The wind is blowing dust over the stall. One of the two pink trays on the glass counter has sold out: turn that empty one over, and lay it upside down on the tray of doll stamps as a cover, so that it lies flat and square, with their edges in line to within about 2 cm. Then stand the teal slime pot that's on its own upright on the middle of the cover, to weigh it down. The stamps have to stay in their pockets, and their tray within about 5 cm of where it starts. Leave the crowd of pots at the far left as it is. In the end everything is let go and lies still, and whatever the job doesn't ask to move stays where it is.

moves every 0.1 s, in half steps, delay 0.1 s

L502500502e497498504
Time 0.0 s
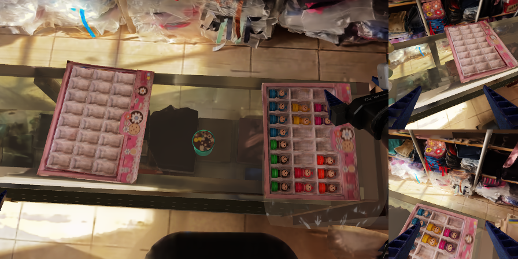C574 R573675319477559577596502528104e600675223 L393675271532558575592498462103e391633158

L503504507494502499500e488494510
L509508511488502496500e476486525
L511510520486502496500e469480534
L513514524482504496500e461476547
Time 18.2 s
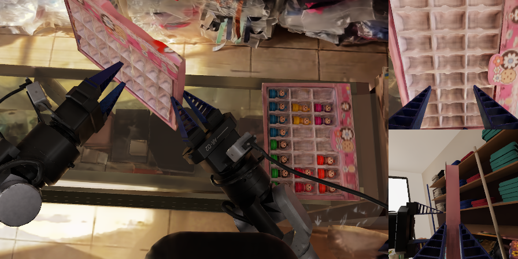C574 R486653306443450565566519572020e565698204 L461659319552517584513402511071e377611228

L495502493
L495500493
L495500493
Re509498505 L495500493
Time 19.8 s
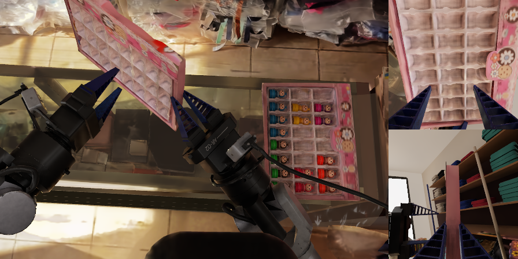C574 R487653306443450565567517572020e567698204 L459659316552517584513402512071e375611224

R553498485514506488490
R549498483516510486490
R560498476521514479490
R543498484514510486490
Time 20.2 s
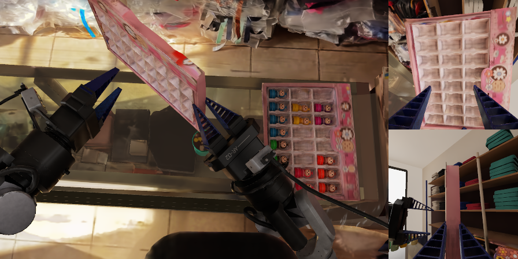C574 R499654301440450563573498568020e576694198 L459659316552517584513402512071e375611224

R534496485514510486490
R542496476519514478490
R548502474522518473490
R544504474522518473490
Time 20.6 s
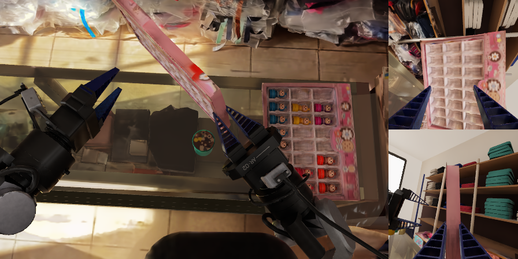C574 R507654297439451562578478559020e580691191 L459659316552517584513402512071e375611224

R544506472520516473490
R544508472518516472490
R544512472518518472490
R545516470518516470490
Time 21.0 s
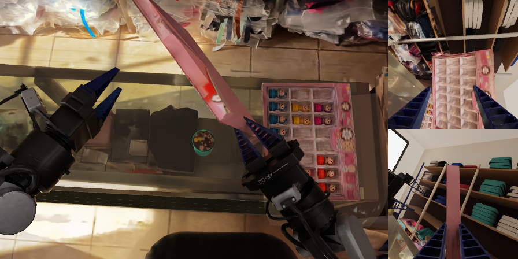C574 R515656291437455563577455545020e582686181 L459659316552517584513402512071e375611224

R545524470516516470490
R544530472514518470490
R544536472512518469490
R545538470512516469490
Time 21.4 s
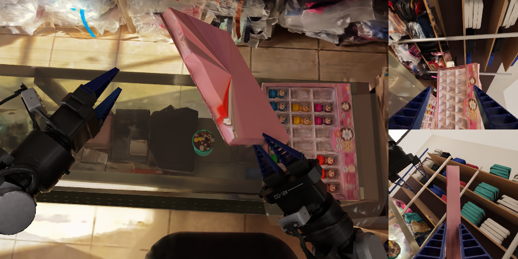C574 R523661286435461565570436532020e581681172 L459659316552517584513402512071e375611224

R545544470512516469490
R547550470511518467490
R529532482505512480490
R527532482504510482490
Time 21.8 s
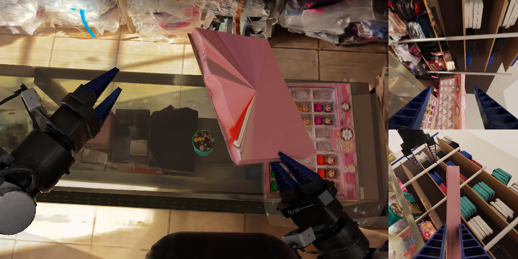C574 R532670280435470570556419518020e577676162 L459659316552517584513402512071e375611224

R534542473508514473490
R531536482503512480490
R529534480503510482490
R536544471508512473490
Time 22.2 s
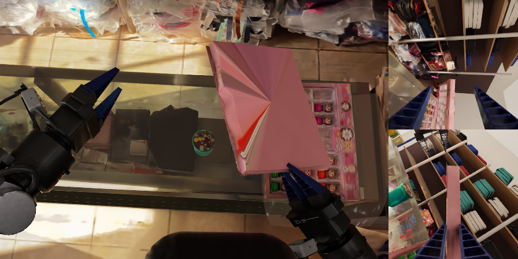C574 R537677275436477573544411510020e572673157 L459659316552517584513402512071e375611224

R531538480503510480490
R531536480501512480490
R536542471504514472490
R530536476501510480490
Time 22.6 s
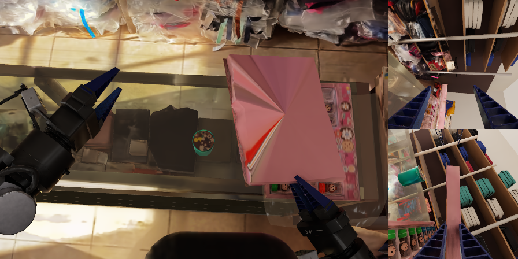C574 R544686270440486578527404504020e568671153 L459659316552517584513402512071e375611224

R527530478501510482490
R530530476503512478490
R529532478501512480490e496480485
R518518486499506490490e509482491
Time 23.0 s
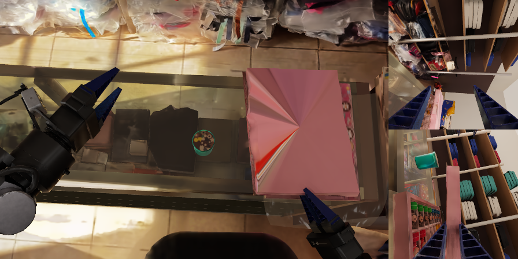C574 R549691266444492582515401501020e564668150 L459659316552517584513402512071e375611224

R514518488499504492490
R514516486499506490490
R516514486499506490490
R514510490501504490490e507486493
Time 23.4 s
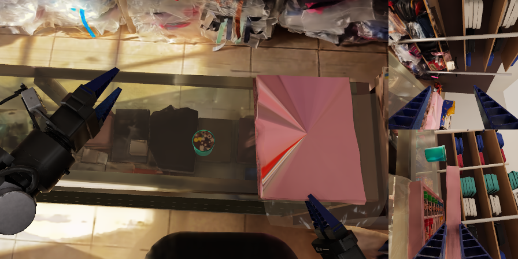C574 R552695264447496585507400500020e564665149 L459659316552517584513402512071e375611224

R511508491501502492490e513486496
R507510491497502495490
R507508493499504496490
R507508493501504494490
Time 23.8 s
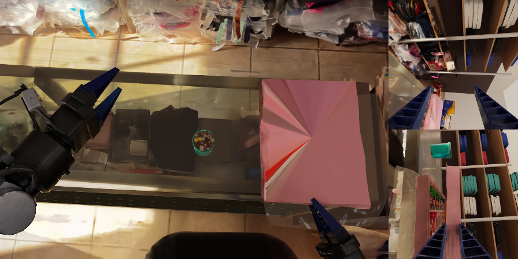C574 R554696262448499586503400500020e565663148 L459659316552517584513402512071e375611224

R509508493501504494490
R507506495e510488497
R505502497e514490498
hold
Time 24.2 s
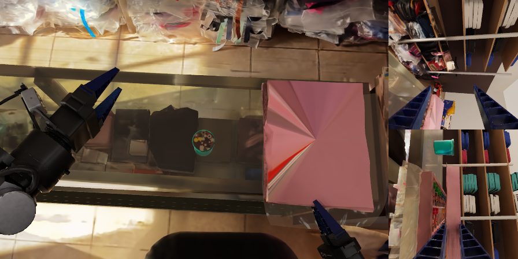C574 R555697261450500586500400499020e565663147 L459659316552517584513402512071e375611224

hold
hold
R498510498498498500490
R496520497498496500490
R496524497
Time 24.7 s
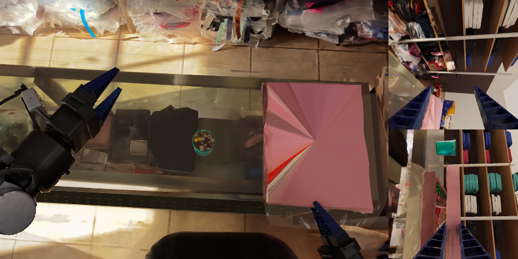C574 R555699261449501586500400501020e566663148 L459659316552517584513402512071e375611224

R498524500
R498516500
R498510500
R500506500500498500517e512498502
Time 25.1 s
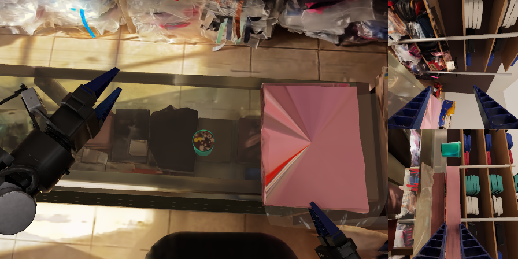C574 R555702261448500586500400500020e566665149 L459659316552517584513402512071e375611224

R500504500500498500517e512498502
R500502500500500500511
hold
hold
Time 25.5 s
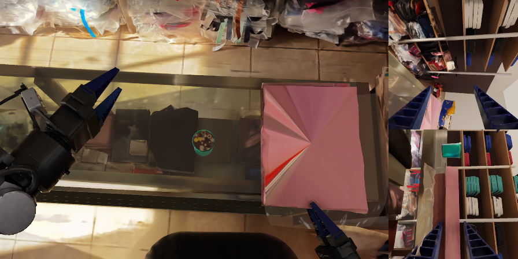C574 R555703261447500585500400500035e567664149 L459659316552517584513402512071e375611224

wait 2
R499502482
R499502462
R501498462
R502494472
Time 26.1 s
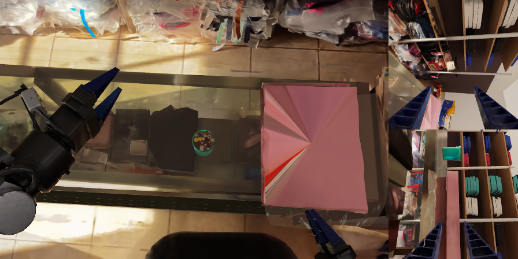C574 R554703255448500585500400500035e565662147 L459659316552517584513402512071e375611224

R501476490
R501460504
R501472522e520486499
R501490536e527506510
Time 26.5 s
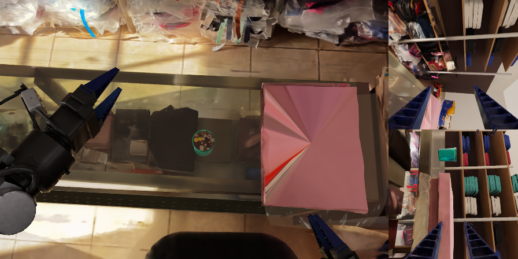C574 R555698256448501586500400501035e566660146 L459659316552517584513402512071e375611224

R497496536
R498496528
R497498518
R497498510
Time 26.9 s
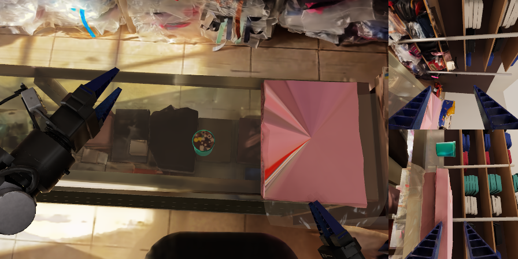C574 R555698262448500586500400500035e569660147 L459659316552517584513402512071e375611224

R504494484
R512490461
R533468450
R551448451
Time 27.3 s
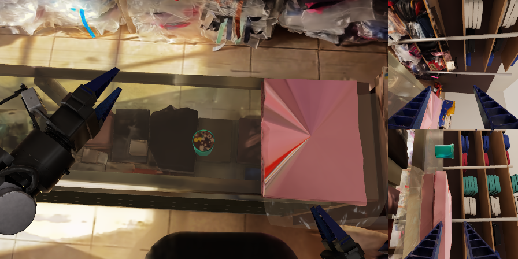C574 R558695256448500585501400500035e570657146 L459659316552517584513402512071e375611224

R515456494493494509500
R473472537485488520500
R469480532492490515500
R469482532490490515500
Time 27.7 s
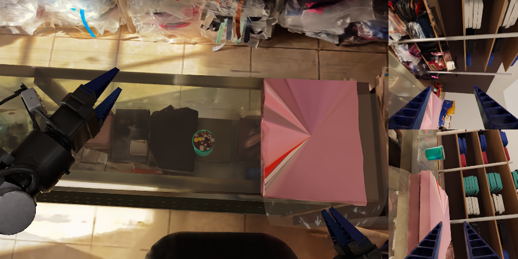C574 R558688258444500583509401507035e575651146 L459659316552517584513402512071e375611224

R463482545483488522500
R469480532492490515500
R468484530490492515500
R460484543481490522500
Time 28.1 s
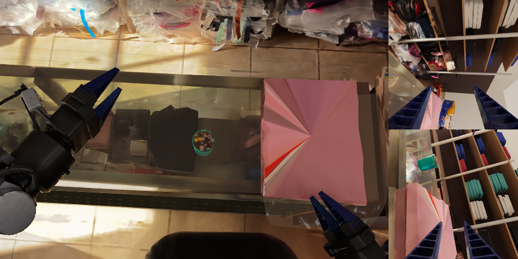C574 R553686265439501580520404517035e583651150 L459659316552517584513402512071e375611224

R451476548479486523500
R453478546479486523500
R451482544477486523505
R452484542475488521505
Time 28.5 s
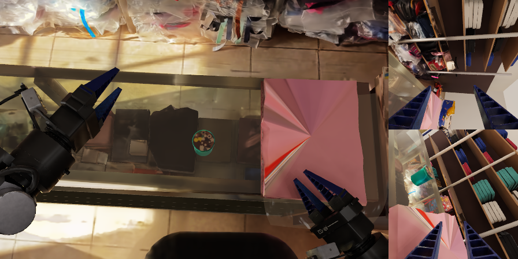C574 R543682276432504573536415538037e597650161 L459659316552517584513402512071e375611224

R452486538475488519509
R455488536473488518507
R455492534471490516512
R455494532472492514509
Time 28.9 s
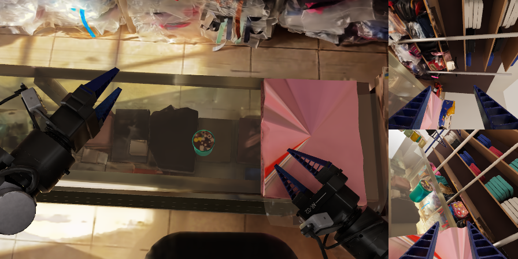C574 R534681284426509567544430557050e609647177 L459659316552517584513402512071e375611224

R456496526470492514513
R456498524468492512509
R457502520468494510512
R459504518469496508508
